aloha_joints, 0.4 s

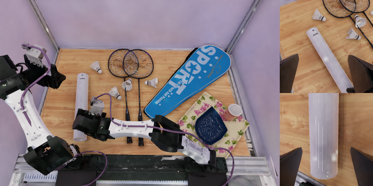R joints 79 137 112 -23 31 72, 180 286 84, 63 47 -62, 10 -84 -53, 87. L joints 35 72 84 -56 52 37, 308 376 332, 82 -38 -44, -41 -91 1, 87. Camera -162 14 982, 50 0 -86, 1 -100 1
[0.619, 1.264, 1.465, -0.979, 0.914, 0.643, 1.00, 1.374, 2.391, 1.961, -0.394, 0.546, 1.256, 1.00]

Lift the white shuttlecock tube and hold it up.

[0.619, 1.264, 1.465, -0.979, 0.914, 0.643, 1.00, 1.383, 2.399, 1.995, -0.384, 0.555, 1.272, 1.00]
